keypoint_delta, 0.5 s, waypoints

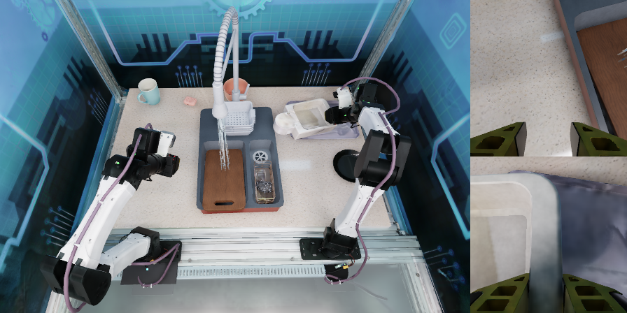R 379 823 674, -28 75 60, 95 12 29, 20. L -225 733 411, 14 82 55, 97 0 -25, 33. Camera 940, -1 86 50, 100 1 0

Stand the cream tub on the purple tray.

R563542532555497530520492509 L500500500504500499496500501
